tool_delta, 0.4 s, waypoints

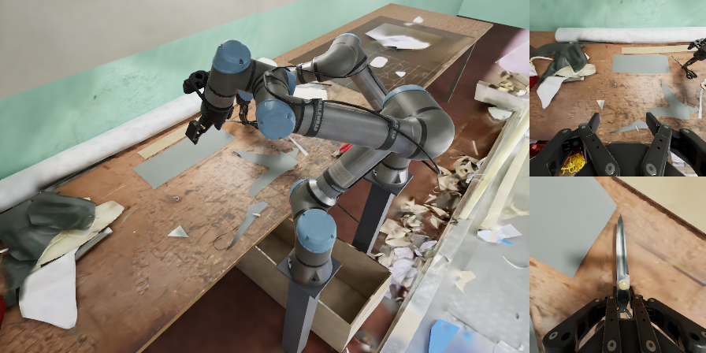R -106 929 1397, 0 100 0, 14 0 99, 24. L -175 549 753, -35 89 30, 65 0 76, 88. Camera 962, 0 69 72, 100 0 0

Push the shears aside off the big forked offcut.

R504525513501500501476
